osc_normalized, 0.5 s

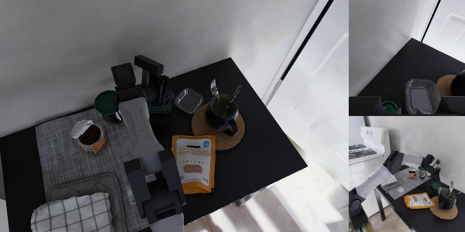R 590 -159 74, 33 -83 -45, -85 -46 24, 26. Camera 152 -6 780, 44 -18 -88, -37 -93 0

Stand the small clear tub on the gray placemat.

[0.076, -0.183, -0.113, 0.001, 0.003, 0.056, 0.26]
